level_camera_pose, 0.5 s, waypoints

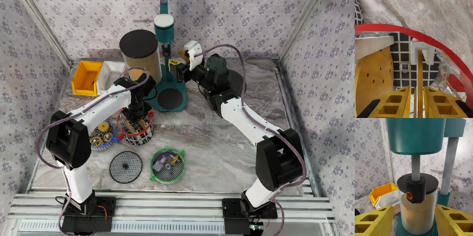R -12 547 542, -70 1 71, 71 0 70, 44. L -177 782 428, -10 99 11, 75 0 66, 12. Camera 877, -1 88 48, 100 2 0
R497637385430501571571500570044 L456696357490599511575500566012

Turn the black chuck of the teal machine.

R497637386428501569569500572058 L455692356489599510574501567011
